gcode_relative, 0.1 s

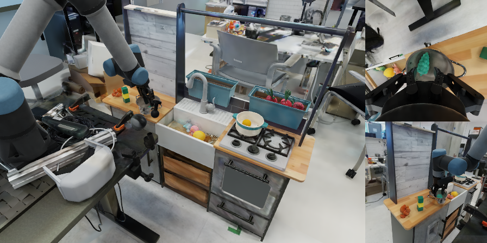R 595 -24 57, 2 -25 -97, 30 93 -23, 50. Camera -203 -747 758, 66 43 -62, 54 -84 0

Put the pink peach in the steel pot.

G91 G1 X6.8 Y-22.6 Z13.2 A4.3 B-0.6 C1.7 S59.8
